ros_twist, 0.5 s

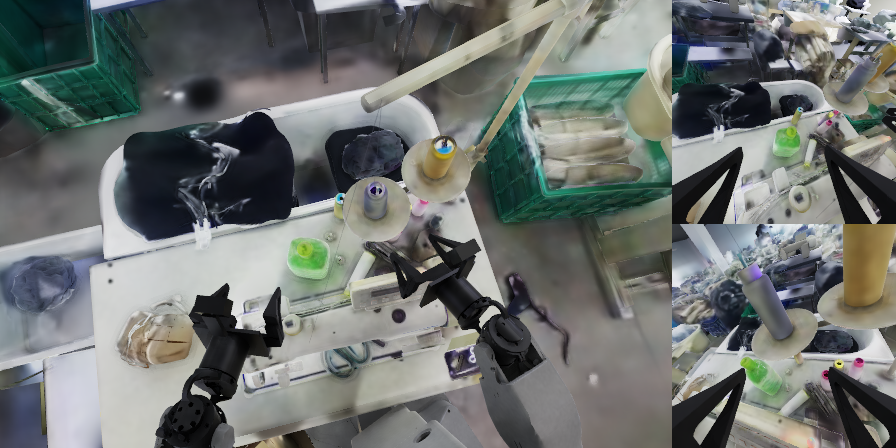R 364 -237 337, 93 2 -36, -10 -95 -31, 89. L 451 45 392, 61 -62 -50, -63 -76 17, 89. Camera 329 -40 1041, 21 -14 -97, -55 -83 0

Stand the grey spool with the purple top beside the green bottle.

right_twist: {linear: {x: 0.000, y: 0.000, z: 0.000}, angular: {x: 0.00, y: 0.00, z: 0.00}}
right_gripper: {position: 0.089}
left_twist: {linear: {x: 0.005, y: -0.137, z: 0.007}, angular: {x: 0.12, y: -0.01, z: -0.45}}
left_gripper: {position: 0.082}
